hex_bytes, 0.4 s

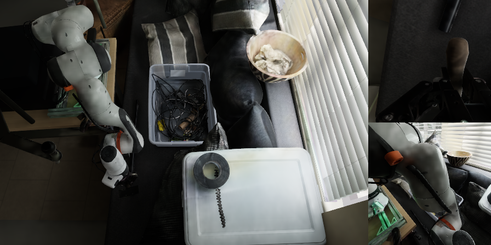R -300 1332 313, 5 99 -14, 96 -1 29, 21. Camera 1149, 0 89 45, 100 0 0

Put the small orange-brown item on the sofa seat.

74E70EA0280F7E6865FFF
